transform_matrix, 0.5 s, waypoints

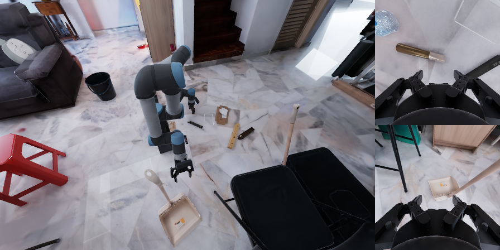R 38 -730 346, -11 -55 -82, -99 0 14, 85. L 410 53 76, 1 0 -100, 4 -100 0, 85. Camera -18 -997 1227, 21 59 -78, 93 -36 -2
right matrix: 0.080 -0.990 -0.113 0.038 -0.832 -0.004 -0.554 -0.730 0.549 0.138 -0.825 0.346; gripper: 0.085
left matrix: 0.999 0.038 0.006 0.410 0.038 -0.999 0.004 0.053 0.006 -0.003 -1.000 0.076; gripper: 0.085

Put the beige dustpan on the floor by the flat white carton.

right matrix: -0.189 -0.918 -0.348 -0.055 -0.571 0.391 -0.722 -0.748 0.799 0.062 -0.598 0.468
left matrix: 0.999 0.038 0.008 0.411 0.038 -0.999 0.003 0.053 0.008 -0.002 -1.000 0.076
